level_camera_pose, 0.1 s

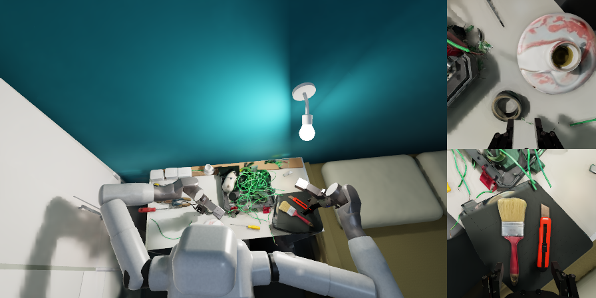R 413 1104 266, -18 98 6, 61 7 79, 69. L -95 1202 273, 15 98 -14, -61 -2 -79, 28. Camera 1265, 0 88 47, 100 0 0
R603776317482598506561507579069 L476800318515598486439498421028

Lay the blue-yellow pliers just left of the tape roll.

R603776317482598506561507579070 L467797323512599491454498411068
